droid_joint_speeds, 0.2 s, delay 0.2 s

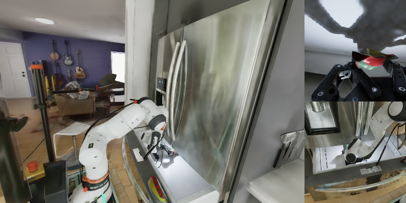R joints -18 53 36 -115 -138 123 131, 679 120 -147, 80 -27 -53, 24 96 -12, 61. Camera -84 -608 594, 54 80 -25, 83 -55 7

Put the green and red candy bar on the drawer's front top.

[0.00, -0.01, 0.00, -0.01, 0.00, 0.00, 0.00, 0.77]
